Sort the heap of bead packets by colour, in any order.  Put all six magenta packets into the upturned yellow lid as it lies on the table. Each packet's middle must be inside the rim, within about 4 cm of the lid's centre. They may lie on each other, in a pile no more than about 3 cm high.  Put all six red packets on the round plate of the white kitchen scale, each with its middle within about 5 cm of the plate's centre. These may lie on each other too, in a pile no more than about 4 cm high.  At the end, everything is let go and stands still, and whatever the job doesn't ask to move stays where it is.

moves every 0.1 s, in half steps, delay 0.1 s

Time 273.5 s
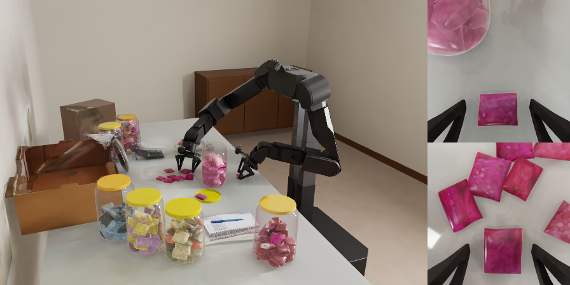C520 R466700694481589458410501544075e500635785 L532699681436577500501501600077e636679662

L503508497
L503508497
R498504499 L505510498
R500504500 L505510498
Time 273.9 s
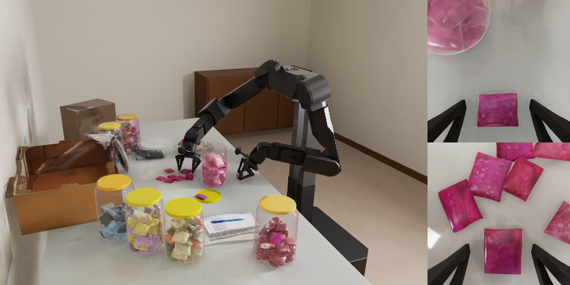C520 R466700694481589458410501544075e500636785 L532700681436577500501501600077e636679662

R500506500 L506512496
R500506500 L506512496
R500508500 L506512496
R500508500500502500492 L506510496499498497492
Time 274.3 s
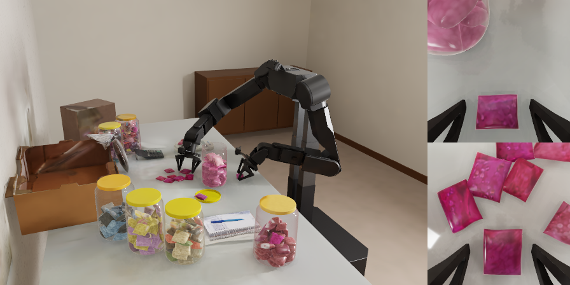C520 R465700694480589458410501544074e500636785 L531700681436577500501500600076e636679662

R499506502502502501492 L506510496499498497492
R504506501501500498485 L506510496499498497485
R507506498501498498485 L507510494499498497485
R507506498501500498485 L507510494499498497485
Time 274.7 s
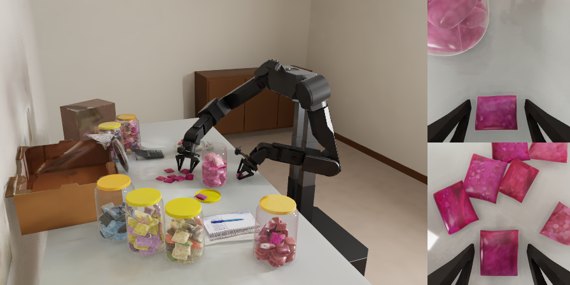C520 R464700694479588458410500544055e500636785 L531700681435576500501500600056e636679662

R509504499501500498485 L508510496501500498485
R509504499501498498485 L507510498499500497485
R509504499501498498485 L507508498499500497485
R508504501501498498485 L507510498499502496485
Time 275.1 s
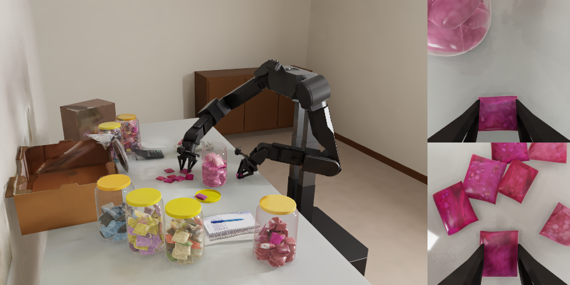C520 R464700694479588458411500545036e500636785 L531700681435576500499500600040e636679662

R511504500501498498485 L507510498499502496485
R509504499501498498485 L507508498499500497492
R509504499501498498485 L506508500499500497492
R508504501501500498492 L507508498499500496492
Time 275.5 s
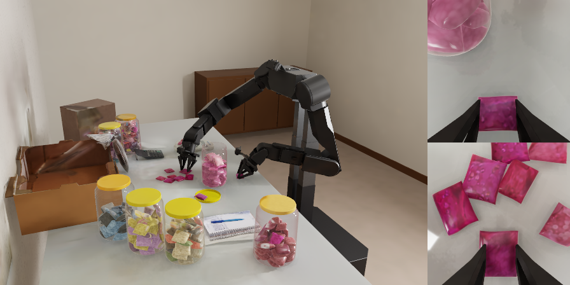C520 R464700694479588458410500544033e500636785 L531700681435576500500500600040e636679662

R506504500501500498492 L506508500
R506504500501500498492 L506508500
R506504502 L506508500
R506502502 L506508500
R506504502 L506508500
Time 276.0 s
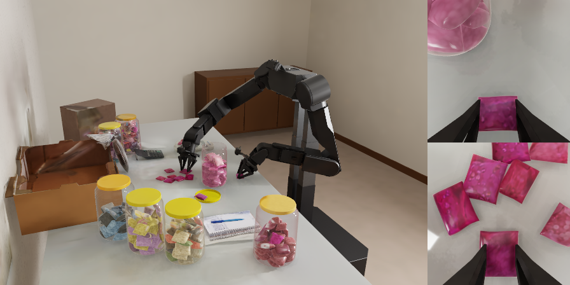C520 R465700694479589458410500544032e500636785 L531700681435576500500500600040e636679662

R503504503 L506508500
L506508500
R501502503 L506508500
R501504503 L506508500
L506508500
R501504503 L506508500
R501502503 L506508500
R501502503 L506508500
L506508500
R501504503 L506508500
R501472503 L506476500
R501442503 L506442500
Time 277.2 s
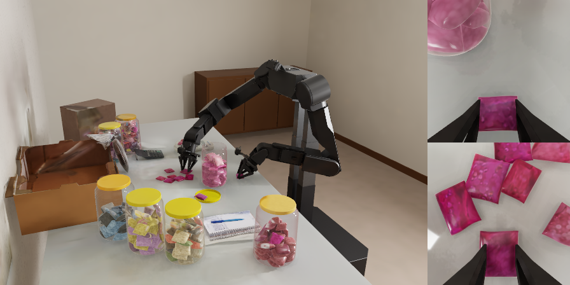C520 R468699694482590460410502544032e501635787 L533700681440580500500500600040e637678660

R517410517494496504490 L506410466501506509490
R523382532487494512490 L501380434501512522490
R550402555481488517490 L514404375495516526490
R581434557476484514490 L519432343493518531490
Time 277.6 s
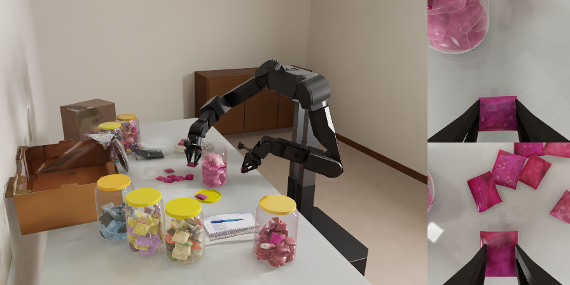C520 R479687701483586453407503538032e505633799 L536686671434574513513494599040e642671644

R607466562479482511490 L528464329489520526490
R606470560481482512490 L533476340493522519490
R606464524485480512490 L501486347493528512490
R611468498492478510490 L466494347491534507490
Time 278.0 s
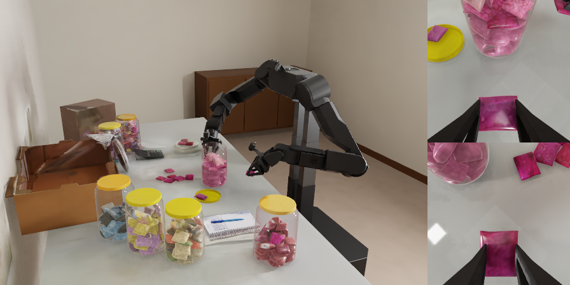C520 R500687711486582444404503527032e511634810 L542684648430566527532495594040e646656618

R605468447498476506490 L403488388489532502490
R593470415503476503490 L364484425487528495490
R572466377501476504490 L346484497493530495490
R557468374504480506490 L353496523493526491490
